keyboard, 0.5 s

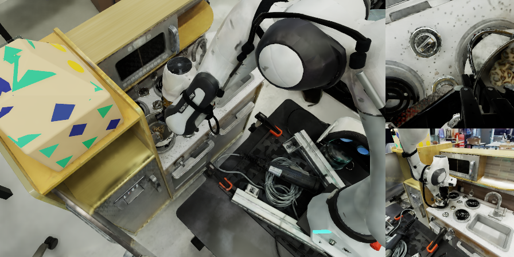R -83 890 472, -13 99 0, -89 -12 -44, 7. Camera 976, 0 89 45, 100 0 0

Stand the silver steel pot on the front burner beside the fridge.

> a2 f16 s2 x7
